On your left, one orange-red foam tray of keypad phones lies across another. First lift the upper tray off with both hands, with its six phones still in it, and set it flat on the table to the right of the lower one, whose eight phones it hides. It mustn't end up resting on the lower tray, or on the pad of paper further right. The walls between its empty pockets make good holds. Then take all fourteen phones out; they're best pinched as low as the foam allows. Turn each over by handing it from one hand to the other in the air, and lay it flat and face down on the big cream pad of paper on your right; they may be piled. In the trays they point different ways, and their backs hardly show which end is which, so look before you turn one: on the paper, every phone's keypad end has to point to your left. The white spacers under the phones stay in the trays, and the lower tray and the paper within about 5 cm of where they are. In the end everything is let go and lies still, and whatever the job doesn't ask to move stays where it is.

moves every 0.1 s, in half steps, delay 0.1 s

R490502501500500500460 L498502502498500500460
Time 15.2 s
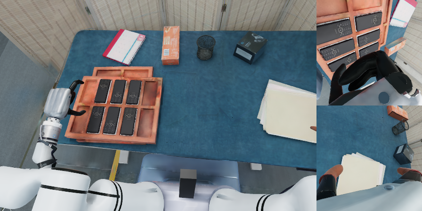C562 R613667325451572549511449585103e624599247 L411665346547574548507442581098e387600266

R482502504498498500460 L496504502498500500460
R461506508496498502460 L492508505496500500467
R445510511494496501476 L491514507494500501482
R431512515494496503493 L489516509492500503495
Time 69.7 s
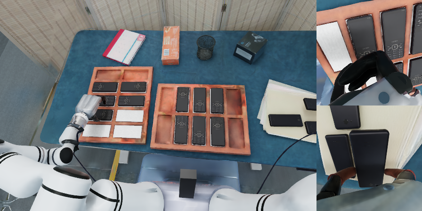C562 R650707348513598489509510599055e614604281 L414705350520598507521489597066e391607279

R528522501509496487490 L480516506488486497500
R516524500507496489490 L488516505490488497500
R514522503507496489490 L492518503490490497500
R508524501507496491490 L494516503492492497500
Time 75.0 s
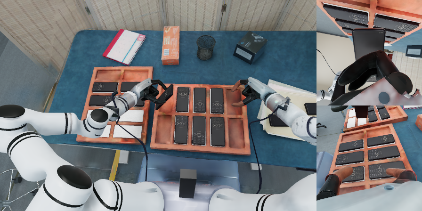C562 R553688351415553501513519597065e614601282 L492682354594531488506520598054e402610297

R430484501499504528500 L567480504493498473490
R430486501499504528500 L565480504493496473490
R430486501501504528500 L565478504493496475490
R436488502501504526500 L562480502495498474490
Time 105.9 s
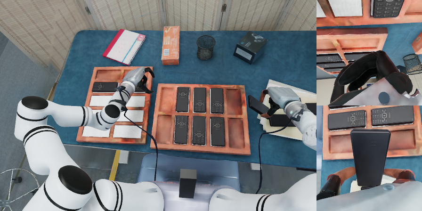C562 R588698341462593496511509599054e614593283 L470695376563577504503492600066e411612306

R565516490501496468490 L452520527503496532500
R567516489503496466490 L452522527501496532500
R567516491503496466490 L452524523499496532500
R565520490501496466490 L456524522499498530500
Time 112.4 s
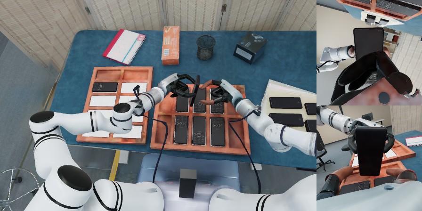C562 R525683352401515506510525596066e611623279 L517675356599508487510526596054e412626300

R484496504 L514496497500500496490
R486498501500500502500 L510496499
R490498501 L510496499
R490498501 L510498501
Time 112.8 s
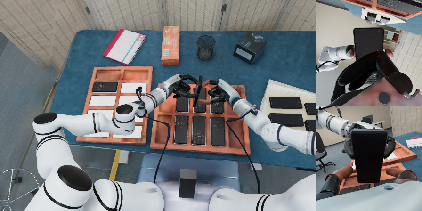C562 R523682352401513507510525596066e610623281 L520675355599507487511527596054e413627300

R494498501500500500490 L506498501
R496498498500500500490 L502496502
L500496502
hold
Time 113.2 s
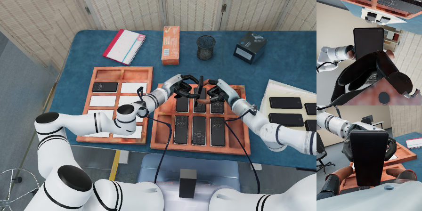C562 R522682352401513507510525596064e609623281 L520675355599507487511527596054e414628300

hold
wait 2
R500500500500500500473
R500500500500500500473
R500500500500500500484
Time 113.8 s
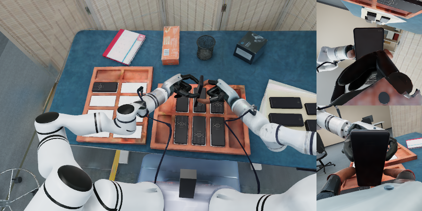C562 R522682352401513507510525596055e609623281 L520675355599507487511527596054e414628300

R500500500500500500485
R500500500500500500485
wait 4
L500500500500500500524
L500500500500500500524
L500500500500500500512
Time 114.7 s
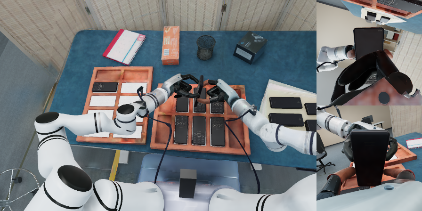C562 R522682352401513507510525596054e609623281 L520675355599506487511526596064e414628300

L500502500500500500505
hold
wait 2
R510502499 L492500501
R520504498 L484498502
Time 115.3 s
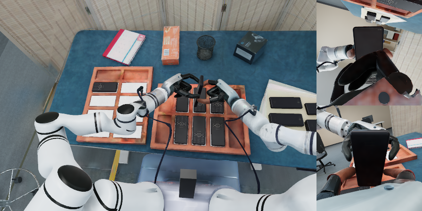C562 R522682352401513506510526596054e610623280 L520674355599506487511526596066e413627300

R542508498501502494490 L463500508500500504500
R560508500501504490490 L447502511501500508500
R570510499501504486490 L437510514501500512500
R570512497500504484490 L437514514503502514500
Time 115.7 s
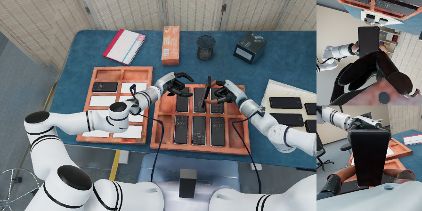C562 R533684352402519509513524596054e613620277 L511675357599511487510526596066e409622299

R568512495500504484490 L439514516503502514500
R568512495498506480490 L439516518504500518500
R570512497497506474490 L439518516504502522500
R570508499499506474490 L439518518504502522500
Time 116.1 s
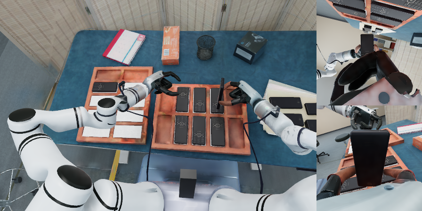C562 R547687351406533512520523595054e617613274 L498678360596523486508524597066e404614298

R568508499499504474490 L442516520504502522500
R568510499497504474490 L441518518504502522500
R568510501497504474490 L441518518506502522500
R568508499497504474490 L441518518506502522500
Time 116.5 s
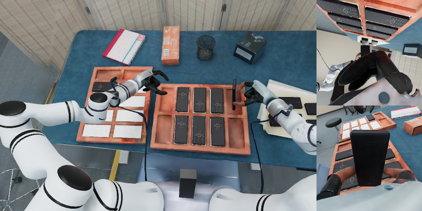C562 R561689351415551514527519594054e618604276 L486682364591538486505522597066e403606299

R568510499497502474490 L441516518504502522500
R568510499497502474490 L441516518504502524500
R570510501497502474490 L441518518506502523500
R572508501495500474490 L441518518506502522500
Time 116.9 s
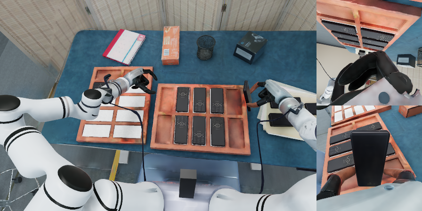C562 R575692350426566513531516594054e617598277 L474685368584553486504519598066e403601300

R572508501495500472490e491468513 L439516518504502522500
R570510501497498472490 L439516518504504522500
R568510501497498474490 L441516518504504522500
R572510501495498474490 L441518518504502522500
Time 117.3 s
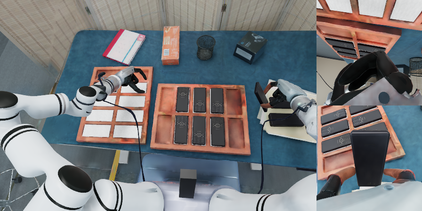C562 R590694350440579510533513594054e616593279 L462689371574566487503517599066e403597301

R570510499495496474490 L444516520506502522500
R570510499495496474490 L441516518506502522500
R570510499495496474490 L439516518506502522500
R570510501495494474490 L440516520504502524500
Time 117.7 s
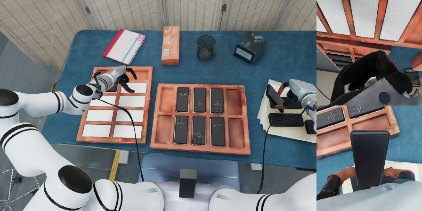C562 R604696349455589506532510594054e615591280 L450693375563577488502513599066e404596301

R570510501495492474490 L441518518504502524500e511494511
R570510499497492474490 L441516518506502522500
R570510499497492474490 L439516518506502522500
R570514497495492474490 L441518518504502522500
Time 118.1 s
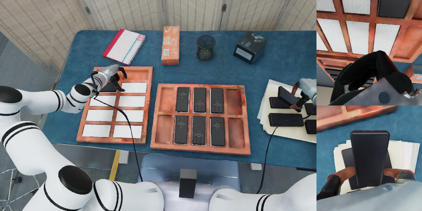C562 R618698349473596501528507596054e615592280 L437696379550586491502510600066e405596303

R570512499497492474490 L441520518504502522500
R568512497498490476490 L443518518504502522500
R570512497498490476490 L443518516504502522500
R572512497498490476490 L443518518506502522500
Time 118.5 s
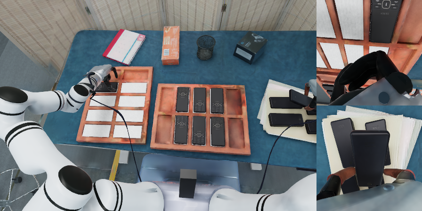C562 R633700349491600498522504597054e615595280 L425700383536593493501507600066e406599303

R570514497498490476490 L443518518506502522500
R570516495498490476490 L441520516504502522500
R570518495498488476490 L441522516504502522500
R542512496499492486490 L467514507501502512500
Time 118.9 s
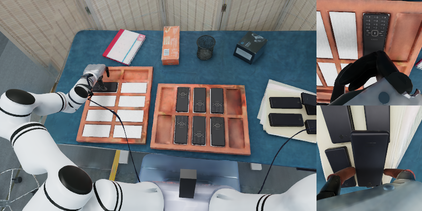C562 R647703349508600497515502599054e616601279 L413703387521598496502503600066e407603304

R536516497499494486490 L472516505501502512500
R538520500500492484490 L467520509504502516500
R532520497501492486490 L473518507503502514500
R522520498499492486490 L480520502501502512500
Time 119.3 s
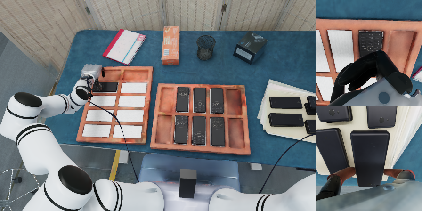C562 R653707348517598497510501600054e616608278 L408706388512599498503502600066e408608304

R516522500501494488490 L482520504503500512500
R512522499501494490490 L488518501503500510500
R508516497499496492490 L494514501501502506500
R504510500 L494510503
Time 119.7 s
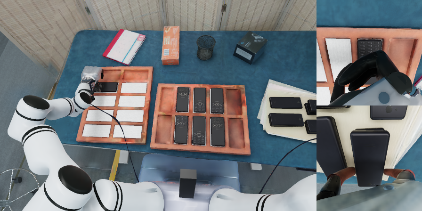C562 R655711348525597497506502600054e615614278 L405710389505600499504501600066e410612305

R502510502 L496512500500500502500
R504512502502498498490 L500516498
R502512500 L500514498500500502500
R502510498 L498510498
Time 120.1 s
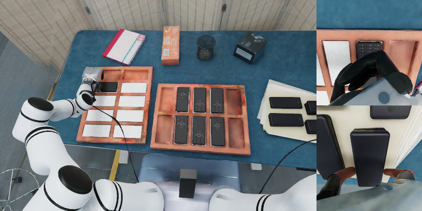C562 R656714348526597498505501600054e614617278 L405712389504600499504501600066e411614305

R502508500 L498508500
R502504500 L498504500
hold
hold
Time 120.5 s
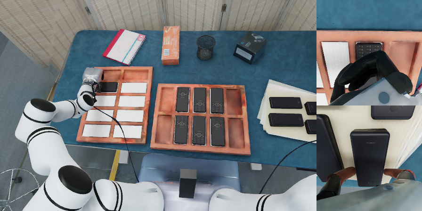C562 R656715348526597498505501600054e613618278 L404713389504600499504500600066e411616305

hold
R502500500500500498526 L498512498
R502500500500500498526 L498522498
R500500502500500500512 L500520498500500500494
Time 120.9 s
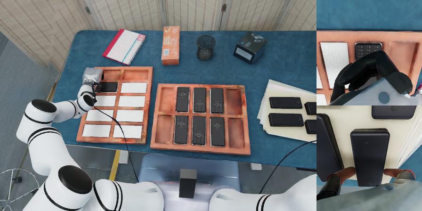C562 R656715348527596498505501600064e613618278 L404715389504600500504500600066e412617304

R500500500500500500505 L502510500500500500494
R500490500 L498502500500500500467
R500480500 L500502498500500500469
R484464500497502506500 L500500498500500500485
